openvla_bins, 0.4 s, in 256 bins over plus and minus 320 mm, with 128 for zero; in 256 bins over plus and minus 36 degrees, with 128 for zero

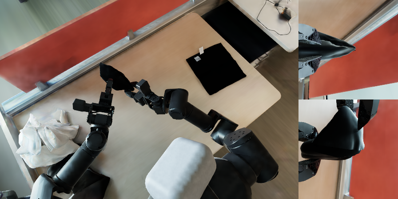R -115 -73 1004, -63 -41 66, 70 -67 25, 31. L -200 -89 937, 0 -71 71, 26 -68 -68, 24. Camera 1130, 0 -35 -94

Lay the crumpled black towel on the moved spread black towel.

128 128 128 128 128 128 0 128 128 127 128 128 128 144
